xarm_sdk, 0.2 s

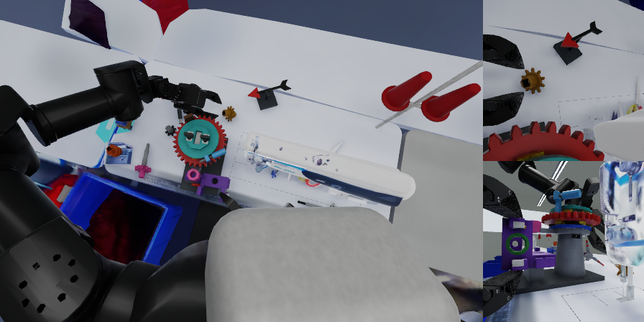R 182 134 94, 48 88 1, 2 0 -100, 77. L 468 226 83, 23 -57 -79, -95 4 -31, 37. Camera 149 58 863, 20 5 -98, 24 -97 0
right.set_servo_cartesian([181.6, 133.5, 94.0, -89.6, -0.8, -28.4])
right.set_gripper_position(708)
left.set_servo_cartesian([468.3, 226.0, 82.9, -158.6, -31.8, -104.3])
left.set_gripper_position(342)

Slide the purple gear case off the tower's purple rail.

right.set_servo_cartesian([181.4, 133.5, 94.0, -89.6, -0.8, -28.4])
right.set_gripper_position(577)
left.set_servo_cartesian([467.1, 228.8, 81.7, -153.5, -27.7, -113.9])
left.set_gripper_position(345)
